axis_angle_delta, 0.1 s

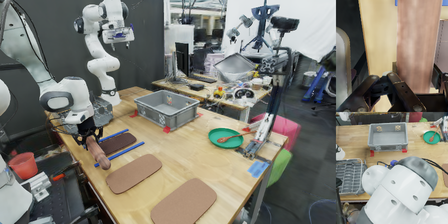R 281 256 55, -2 -1 -100, 100 8 -2, 50. Camera 219 -526 546, 51 75 -43, 81 -58 -5

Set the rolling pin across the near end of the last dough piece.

position: 0.5 0.3 -1.9; rotation: 0.43 -0.86 0.29 0.8; gripper: 1.0
